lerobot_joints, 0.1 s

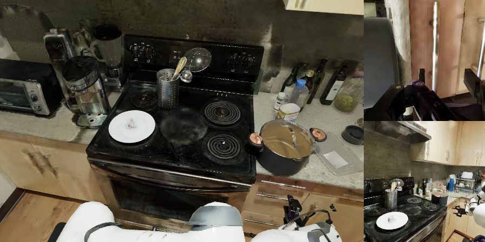R joints -93 64 25 -84 76 129 126, 391 -650 -50, 96 -7 -28, -28 2 -96, 56. Camera -139 -258 877, 72 9 -69, 13 -99 1
{"j1.pos": -93.3, "j2.pos": 64.1, "j3.pos": 25.1, "j4.pos": -84.1, "j5.pos": 76.2, "j6.pos": 129.1, "j7.pos": 126.5, "grip.pos": 64}

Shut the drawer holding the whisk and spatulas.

{"done": true}
